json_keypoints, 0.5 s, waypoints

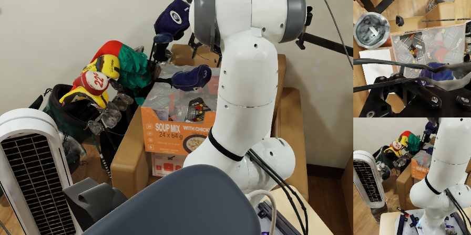R 524 -173 374, -1 22 -97, 69 70 16, 89. Camera -429 326 1045, 70 -28 -66, -38 -93 0
{"arm": {"points": [524.9, -200.3, 491.4, 486.3, -211.6, 365.9, 561.7, -135.0, 383.0]}}

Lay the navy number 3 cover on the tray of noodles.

{"arm": {"points": [506.1, -173.8, 515.5, 450.9, -199.1, 398.6, 521.9, -116.7, 397.8]}}
